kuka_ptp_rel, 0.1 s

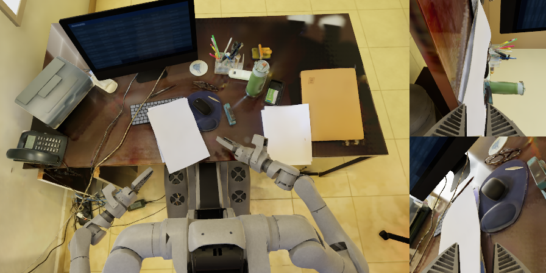R joints -127 -43 14 -140 97 -35 -13, 386 -75 109, 62 65 -45, 14 -65 -74, 42. L joints 142 31 -29 -99 -92 50 -47, 272 268 48, 74 -66 -14, 10 -10 99, 25. Camera 31 22 1200, 33 -1 -95, -6 -100 0

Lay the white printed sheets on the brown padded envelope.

R: PTP_REL {A1 -2.03, A2 3.83, A3 -1.72, A4 2.21, A5 -3.14, A6 1.01, A7 5.50}
R: GRIP(43.8)
L: GRIP(25.5)
